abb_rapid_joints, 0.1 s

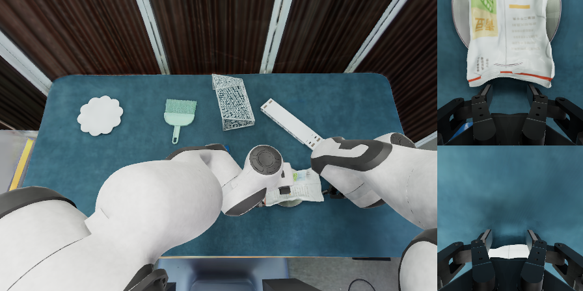R joints -2 14 -14 -149 31 157 -3, 393 -365 24, -1 15 -99, -100 -7 0, 50. L joints -25 27 -18 -130 15 158 -13, 378 -135 21, 0 -6 -100, -100 -5 0, 50. Camera 216 -15 849, 36 0 -93, -3 -100 -1
T_ROB_R: MoveAbsJ [-1.8,13.9,-13.5,-149.4,30.6,157.4,-2.7], vmax, fine, tool0;
T_ROB_R: g_MoveTo 49.9;
T_ROB_L: MoveAbsJ [-24.9,27.2,-17.9,-130.5,15.4,158.4,-13.0], vmax, fine, tool0;
T_ROB_L: g_MoveTo 49.6;

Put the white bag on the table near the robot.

T_ROB_R: MoveAbsJ [-1.8,13.9,-13.3,-149.7,30.7,157.3,-2.2], vmax, fine, tool0;
T_ROB_R: g_MoveTo 50.0;
T_ROB_L: MoveAbsJ [-25.0,27.2,-17.9,-130.3,15.4,158.1,-13.1], vmax, fine, tool0;
T_ROB_L: g_MoveTo 50.0;
